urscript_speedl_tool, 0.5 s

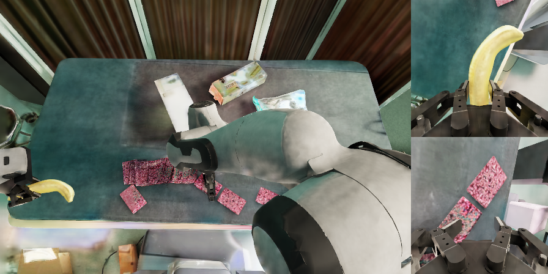R 13 833 173, 8 83 -56, 13 -56 -82, 60. L -507 695 152, 0 100 -1, 34 -1 -94, 35. Camera 856, 0 91 41, 100 0 0

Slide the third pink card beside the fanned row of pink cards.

speedl(in_tool([-0.065, 0.059, 0.037, -0.01, 0.00, 0.00]), a=5) # right
rq_move(74) # right
speedl(in_tool([0.000, 0.000, 0.000, 0.00, 0.00, 0.00]), a=5) # left
rq_move(151) # left
